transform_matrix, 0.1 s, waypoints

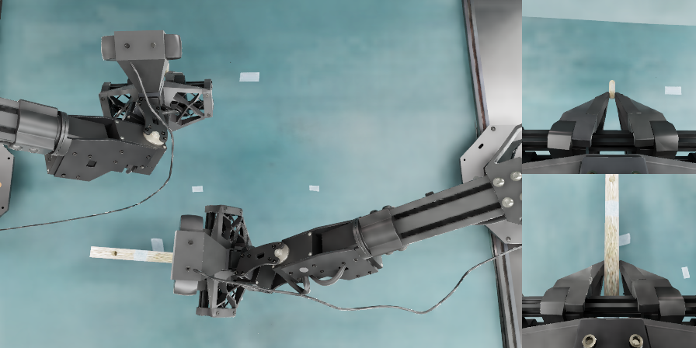R -122 88 58, 4 69 -72, 100 -7 -1, 15. L 150 120 110, 76 2 -65, 4 -100 2, 6. Camera -147 12 769, 21 -5 -98, -1 -100 5
right matrix: 0.053 0.998 0.044 -0.122 0.719 -0.069 0.691 0.088 0.693 -0.005 -0.721 0.058; gripper: 0.015
left matrix: 0.652 0.037 0.758 0.150 0.036 -0.999 0.018 0.120 0.758 0.016 -0.653 0.110; gripper: 0.006

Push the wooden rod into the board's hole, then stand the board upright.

right matrix: 0.050 0.998 0.043 -0.118 0.720 -0.065 0.691 0.084 0.693 -0.004 -0.721 0.059; gripper: 0.000
left matrix: 0.651 0.040 0.758 0.151 0.039 -0.999 0.019 0.120 0.758 0.017 -0.652 0.109; gripper: 0.000
